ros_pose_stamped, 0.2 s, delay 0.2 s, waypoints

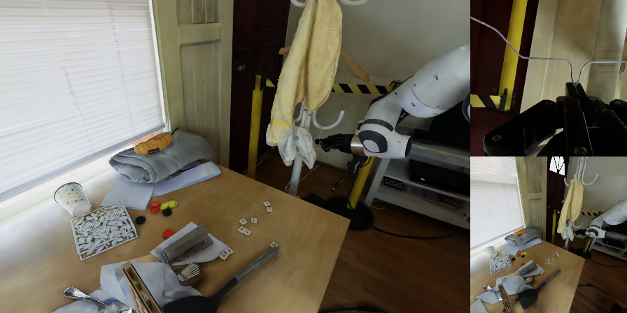R 795 -122 120, 93 8 -36, -15 97 -17, 5. Camera 204 722 616, 70 -48 -52, -55 -84 4
pose: {position: {x: 0.7945, y: -0.1224, z: 0.1205}, orientation: {x: -0.108, y: 0.816, z: -0.027, w: 0.567}}
gripper: {position: 0.0047}

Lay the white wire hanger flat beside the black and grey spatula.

pose: {position: {x: 0.7810, y: -0.1203, z: 0.1392}, orientation: {x: -0.239, y: 0.785, z: 0.073, w: 0.567}}
gripper: {position: 0.0000}
